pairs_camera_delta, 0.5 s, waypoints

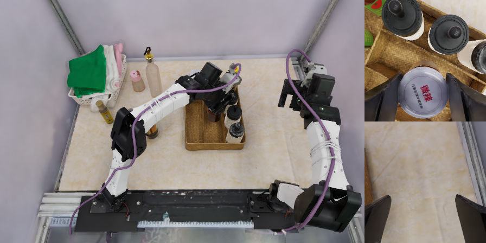R 421 -81 865, 19 -39 90, 98 16 -14, 87. L 150 -72 951, 64 9 77, 45 76 -46, 61. Camera 952, -4 -50 -87

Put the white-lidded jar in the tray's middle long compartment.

R: position x=+0 y=+0 z=+0 grip=+1 | L: position x=+2 y=+26 z=+46 rotation rx=+0.8 ry=+0.8 rz=-0.9 grip=-41
